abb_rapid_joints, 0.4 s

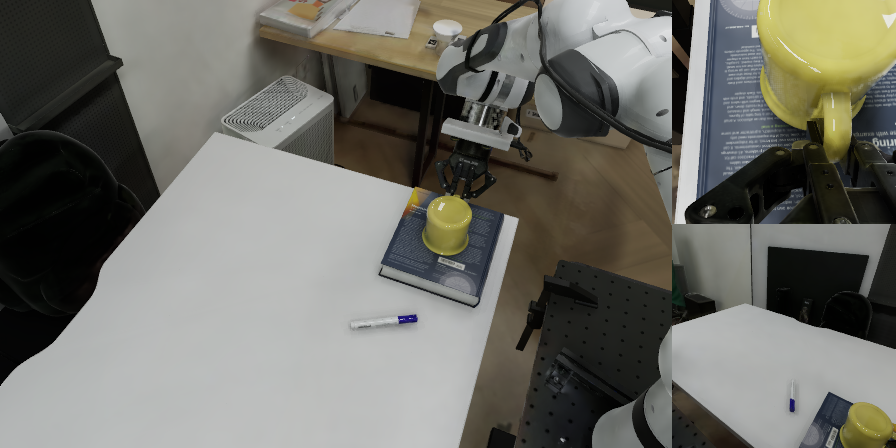R joints -47 60 -12 -79 31 102 19, 383 -424 81, 1 61 -79, 100 -3 -1, 17. Camera 297 411 962, 26 -60 -76, -92 -40 0
MoveAbsJ [-47.3,59.8,-11.8,-79.4,31.3,101.9,19.1], vmax, fine, tool0;
g_MoveTo 17.2;

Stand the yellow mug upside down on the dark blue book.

MoveAbsJ [-48.0,61.0,-11.5,-78.2,32.9,100.3,18.9], vmax, fine, tool0;
g_MoveTo 0.0;
